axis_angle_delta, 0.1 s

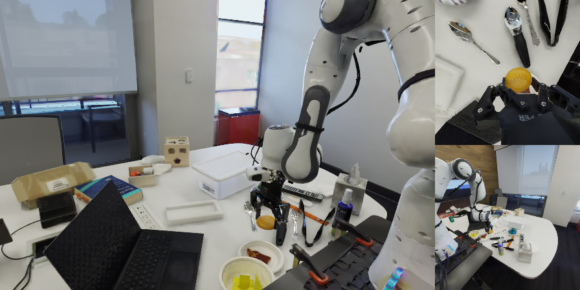R 416 -39 87, -1 1 -100, -98 -18 0, 72. Camera -93 583 650, 74 -57 -34, -60 -80 4

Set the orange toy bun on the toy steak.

position: -4.1 6.9 -0.3; rotation: -0.32 0.10 -0.94 2.0; gripper: 3.1
